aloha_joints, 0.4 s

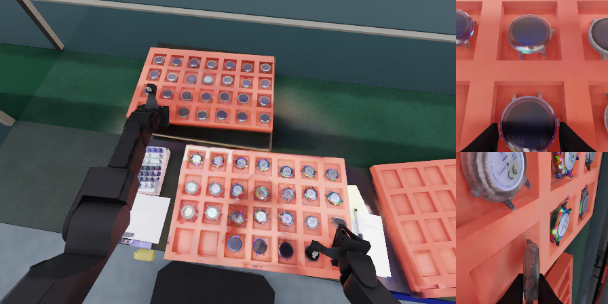R joints 10 53 22 -106 29 15 30, 368 -356 104, 82 -5 -57, 57 -2 82, 10. L joints 47 -6 -1 33 4 -2 -34, 694 275 92, 71 5 -70, 6 -100 -1, 45. Camera 238 -44 795, 42 6 -90, 15 -99 0
[0.813, -0.111, -0.015, 0.568, 0.076, -0.029, -0.589, 0.45, 0.167, 0.930, 0.392, -1.853, 0.511, 0.260, 0.530, 0.10]

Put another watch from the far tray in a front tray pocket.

[0.860, -0.111, -0.019, 0.480, 0.075, -0.037, -0.556, 0.45, 0.166, 0.930, 0.393, -1.853, 0.511, 0.260, 0.530, 0.04]
